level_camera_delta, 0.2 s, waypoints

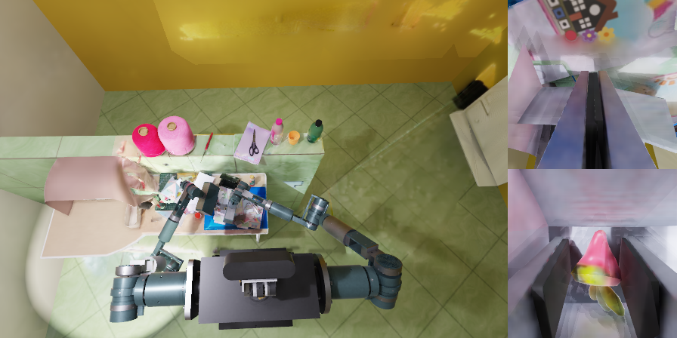R -131 1353 328, -19 98 4, 21 0 98, 27. L -177 1334 354, 46 88 -10, 22 0 97, 0. Camera 1379, 0 92 39, 100 0 0

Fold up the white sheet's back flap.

R503503500500500499499 L506499496497499491500
